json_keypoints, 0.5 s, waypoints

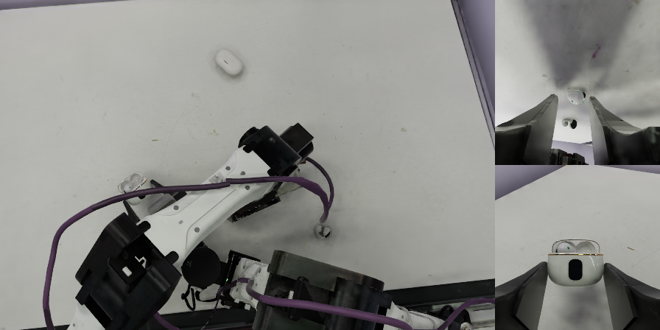R 296 162 80, 81 58 8, 58 -81 -8, 54. L 274 16 19, 1 22 -98, -95 -31 -8, 31. Camera 135 -11 771, 27 -3 -96, -11 -99 0
{"right": {"points": [198.4, 93.3, 69.8, 274.7, 192.1, 82.5, 317.4, 132.5, 77.0]}, "left": {"points": [272.6, -9.9, 136.5, 249.4, 8.0, 17.3, 297.6, 24.0, 21.3]}}

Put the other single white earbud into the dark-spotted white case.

{"right": {"points": [198.4, 93.3, 70.0, 286.6, 175.5, 80.9, 305.5, 149.2, 78.5]}, "left": {"points": [270.2, -10.7, 128.1, 246.6, 8.4, 9.1, 295.3, 24.7, 13.2]}}
